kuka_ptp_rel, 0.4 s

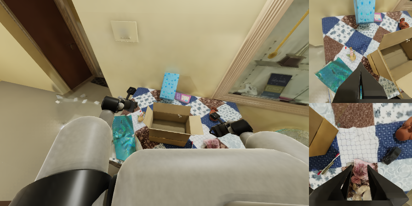R joints 31 44 22 -135 -7 67 -52, 383 -345 135, 32 15 -93, 40 -92 -1, 40. L joints 13 29 6 -142 0 76 -43, 497 183 266, 54 -42 -73, -50 -86 12, 0. Torso joints 720. Base. Camera 63 60 746, 70 0 -72, 0 -100 0

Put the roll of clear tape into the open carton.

R: GRIP(39.8)
SET_base({forward -12.7, left 15.7, turn_left -2.03})
